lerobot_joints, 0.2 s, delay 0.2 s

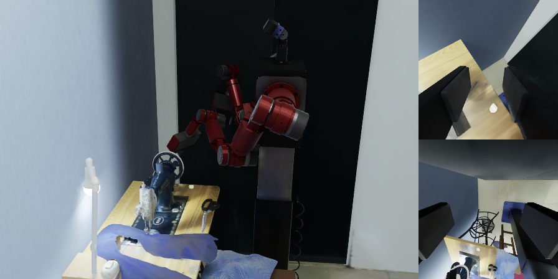R joints 143 -123 102 117 -60 -140 -132, 287 -430 214, 22 -1 -97, -97 -4 -22, 78. L joints -112 -123 155 -69 14 76 -36, 465 -51 160, 49 -35 -80, -56 -83 1, 38. Camera 42 1831 932, 13 -93 -34, -99 -14 0
{"right_j1.pos": 142.9, "right_j2.pos": -122.8, "right_j3.pos": 101.8, "right_j4.pos": 116.9, "right_j5.pos": -59.5, "right_j6.pos": -140.5, "right_j7.pos": -132.3, "right_grip.pos": 100, "left_j1.pos": -111.6, "left_j2.pos": -122.6, "left_j3.pos": 154.7, "left_j4.pos": -68.5, "left_j5.pos": 13.7, "left_j6.pos": 75.8, "left_j7.pos": -36.1, "left_grip.pos": 49}

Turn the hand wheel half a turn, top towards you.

{"right_j1.pos": 142.9, "right_j2.pos": -122.8, "right_j3.pos": 101.8, "right_j4.pos": 116.9, "right_j5.pos": -59.5, "right_j6.pos": -140.5, "right_j7.pos": -132.3, "right_grip.pos": 100, "left_j1.pos": -125.8, "left_j2.pos": -123.3, "left_j3.pos": 152.7, "left_j4.pos": -72.0, "left_j5.pos": 7.6, "left_j6.pos": 88.4, "left_j7.pos": -49.2, "left_grip.pos": 48}
